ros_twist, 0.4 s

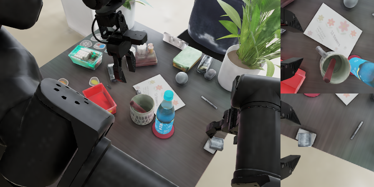R 437 -398 98, 15 9 -98, 47 -88 -1, 74. L 393 31 124, 4 -21 -98, -96 -26 1, 64. Camera -5 -427 790, 44 42 -79, 70 -72 0

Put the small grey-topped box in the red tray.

right_twist: {linear: {x: 0.000, y: -0.002, z: 0.000}, angular: {x: 0.00, y: 0.00, z: 0.00}}
right_gripper: {position: 0.074}
left_twist: {linear: {x: 0.025, y: 0.084, z: -0.026}, angular: {x: -0.02, y: 0.00, z: -0.38}}
left_gripper: {position: 0.064}
